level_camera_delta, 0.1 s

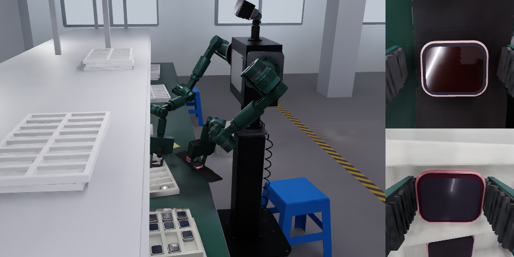R -201 889 1850, -16 98 -12, -94 -19 -27, 50. L 27 894 1883, -18 94 29, 85 0 53, 69. Camera 920, 0 34 94, 100 0 0

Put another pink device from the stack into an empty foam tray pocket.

R500500500500500500493 L495499499500500500496
